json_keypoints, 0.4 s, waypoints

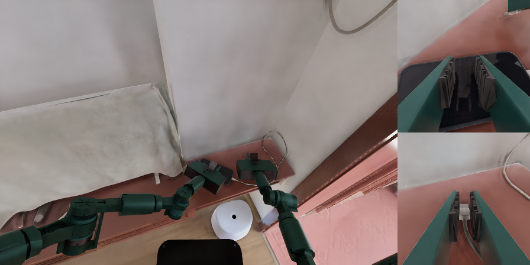R 525 -246 36, 84 -3 -54, -4 -100 0, 12. L 468 -80 37, 64 -44 -63, -57 -82 -1, 23. Base. Camera 63 -3 832, 61 0 -79, -1 -100 -1
{"right": {"points": [423.6, -241.8, 100.6, 525.6, -229.8, 36.4, 524.2, -262.2, 36.2]}, "left": {"points": [390.9, -28.2, 112.7, 455.4, -98.0, 36.5, 480.0, -62.9, 37.1]}, "base": [0.0, 0.0, 0.000]}

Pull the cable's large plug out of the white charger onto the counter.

{"right": {"points": [422.9, -241.6, 98.8, 525.3, -222.9, 34.8, 523.2, -268.7, 34.6]}, "left": {"points": [390.5, -27.9, 111.8, 455.3, -96.3, 34.7, 478.7, -62.1, 35.1]}}
